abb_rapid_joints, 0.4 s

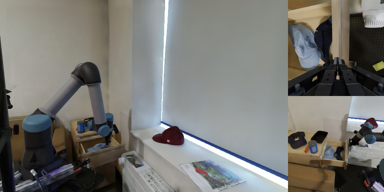R joints -206 -49 129 -177 -68 7, 521 -1 -3, 26 30 -92, -47 -79 -39, 1. Camera -388 -806 554, 89 44 -12, 45 -89 2
MoveAbsJ [-206.1,-48.7,129.5,-177.0,-67.6,6.7], vmax, fine, tool0;
g_MoveTo 1.2;

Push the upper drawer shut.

MoveAbsJ [-211.1,-44.9,131.2,-182.0,-62.2,2.0], vmax, fine, tool0;
g_MoveTo 0.3;
